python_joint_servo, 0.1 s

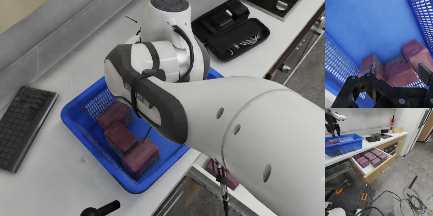R joints 10 12 15 -109 10 122 -85, 542 283 151, -7 19 -98, -97 -23 3, 74. Camera 146 204 851, 49 5 -87, 3 -100 -4
arm.servo_j([0.175, 0.217, 0.254, -1.898, 0.183, 2.133, -1.480])
arm.gripper.move(0.074)

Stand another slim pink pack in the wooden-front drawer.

arm.servo_j([0.201, 0.487, 0.323, -1.574, 0.126, 2.010, -1.766])
